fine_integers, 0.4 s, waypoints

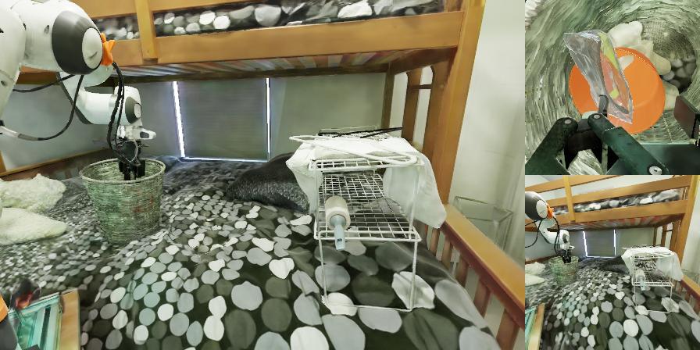R 312 577 223, -12 -4 -99, -37 93 0, 66. Camera 210 -486 533, 52 80 -30, 83 -55 -4
31209,57688,22296,5634,-29629,325,6641

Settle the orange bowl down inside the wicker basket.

31140,57272,31750,5754,-30255,124,8826
